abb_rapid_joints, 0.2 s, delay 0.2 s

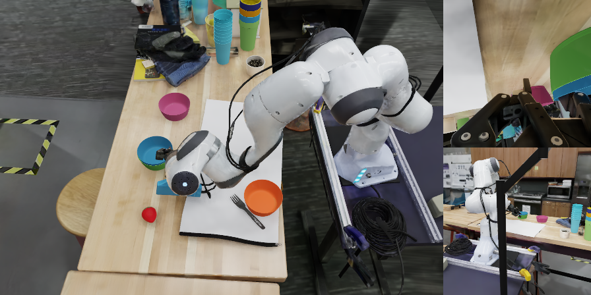R joints 40 37 -31 -110 -46 129 145, 623 -37 45, 14 -77 -62, 97 -2 23, 38. Camera 515 693 1012, -4 -60 -80, -100 7 0
MoveAbsJ [40.3,36.5,-31.4,-110.2,-46.0,128.7,145.0], vmax, fine, tool0;
g_MoveTo 38.3;

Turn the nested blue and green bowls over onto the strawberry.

MoveAbsJ [41.6,40.4,-32.8,-106.3,-47.6,126.0,147.5], vmax, fine, tool0;
